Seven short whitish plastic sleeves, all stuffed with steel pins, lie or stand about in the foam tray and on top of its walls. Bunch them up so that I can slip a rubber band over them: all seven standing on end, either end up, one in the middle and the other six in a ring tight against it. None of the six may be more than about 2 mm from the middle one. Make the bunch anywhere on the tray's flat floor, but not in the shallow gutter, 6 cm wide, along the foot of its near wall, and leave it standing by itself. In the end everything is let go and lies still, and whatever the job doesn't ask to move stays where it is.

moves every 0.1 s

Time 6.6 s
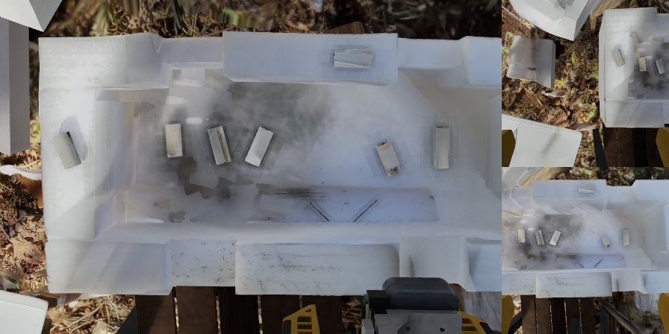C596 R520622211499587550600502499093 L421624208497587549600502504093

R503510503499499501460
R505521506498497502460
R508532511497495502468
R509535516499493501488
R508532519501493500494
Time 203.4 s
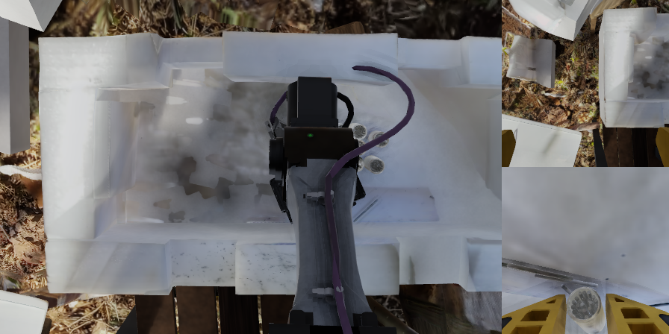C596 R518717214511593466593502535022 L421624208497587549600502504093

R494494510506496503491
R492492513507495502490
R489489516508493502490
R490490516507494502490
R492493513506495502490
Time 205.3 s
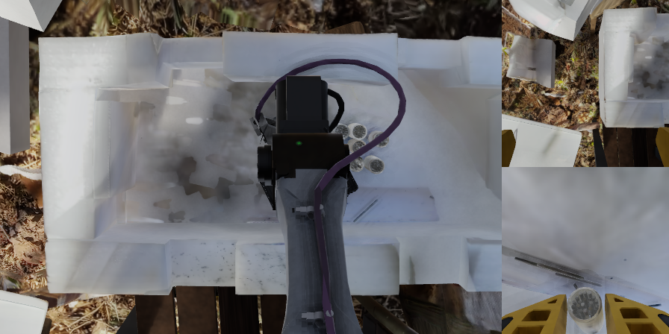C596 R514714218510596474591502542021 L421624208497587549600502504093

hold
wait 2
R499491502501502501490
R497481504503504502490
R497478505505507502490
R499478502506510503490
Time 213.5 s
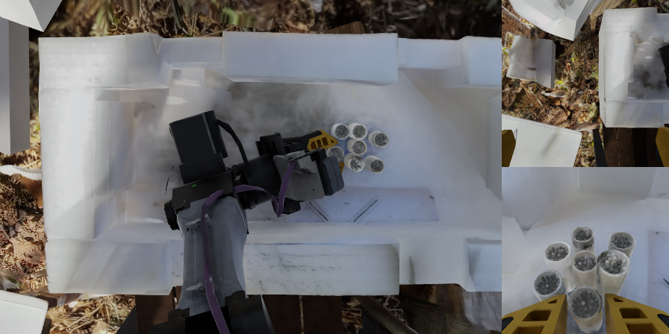C596 R525708236587540528529504404020 L421624208497587549600502504093

R501504497
R500502498
R500501498
R500501498
hold
R500501498
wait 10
R500501499
hold
hold
hold
hold
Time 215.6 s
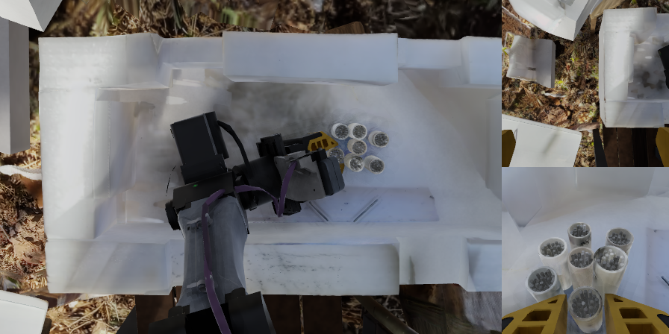C596 R525709236587541528529503404020 L421624208497587549600502504093

R500501499499500500514
R501501499500500500509
R501501499500500500506
hold
R499499503
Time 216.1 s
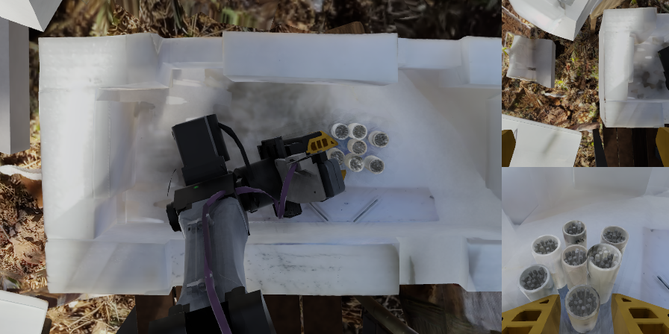C596 R525710235587541527529502404030 L421624208497587549600502504093

R499499503
R499498503
R499498503
R499499503
R499499503
R499499503
R500499503
R499499503
R499499503
R500499503
R500499502
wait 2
R497498500500499500508
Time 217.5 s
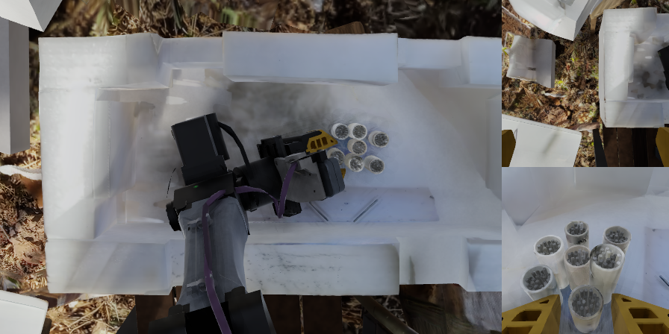C596 R525710235587541528529502404031 L421624208497587549600502504093

R495497500500499500508
R492495499
R491493497
R488491495
R487490492
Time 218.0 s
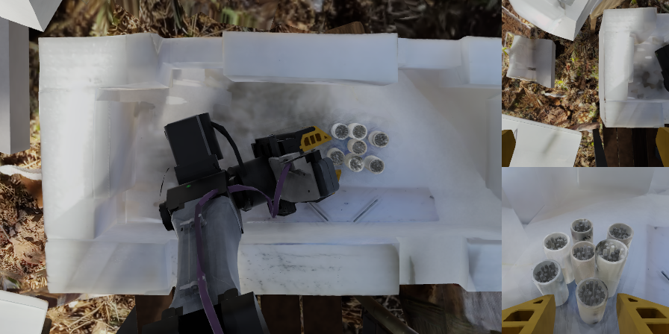C596 R523709235587541529530504405037 L421624208497587549600502504093

R487484494498500501500
R486479496498500503500
R493474502497497509500
R500469509496495515500
R504467511494492519500
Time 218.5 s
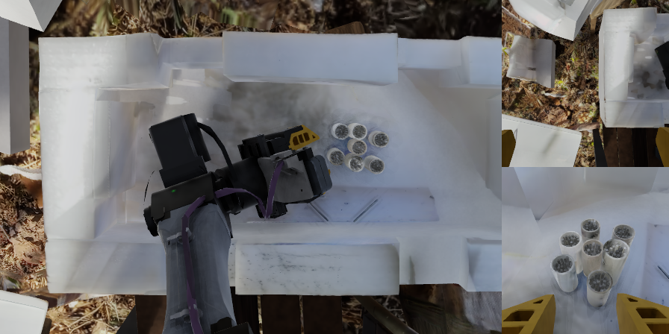C596 R519705236584546530532503405037 L421624208497587549600502504093

R507472512493489520500
R507483507491486520500
R505490504490483520500
R504493502490481520540
R505493502491480520540
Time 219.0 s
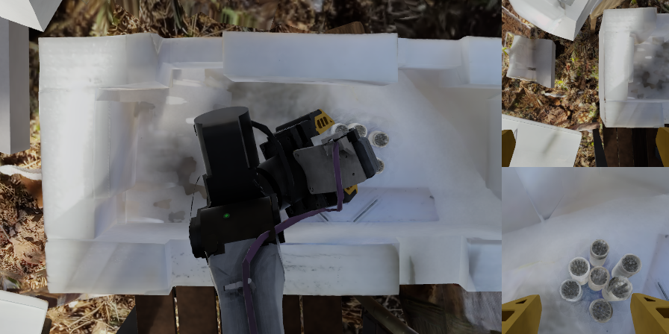C596 R524698239565569532543501410066 L421624208497587549600502504093

R505495502491479519537
R505497502492479519517
R503501501492479518509
R501502500493480516500
R499501500495482514500
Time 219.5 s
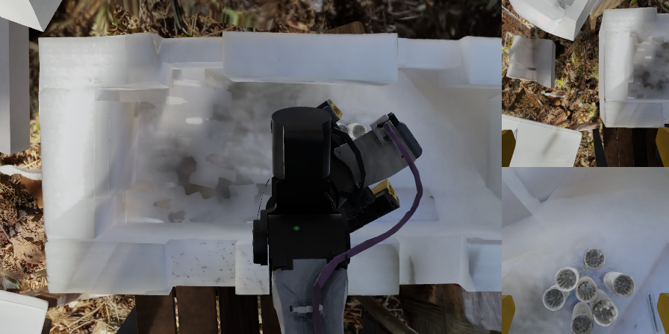C596 R529700238543585530558499419092 L421624208497587549600502504093

R495498501498486510500
R495496501499488508500
R496496501499490508500
R499497500498490508500
R501497499498491508500
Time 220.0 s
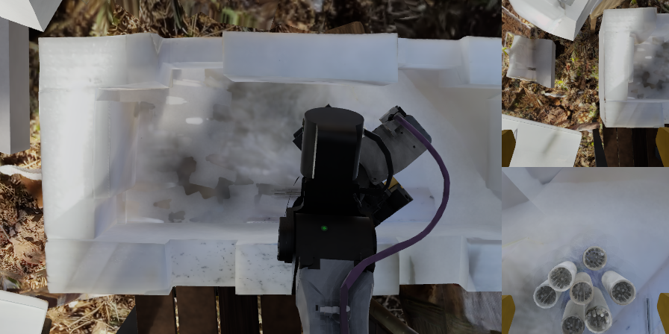C596 R530702237533590529566500425092 L421624208497587549600502504093

R499496500499492507500
R496494502500494505500
R494493503501495504500
R494492504501497503500
R495492504502497502500
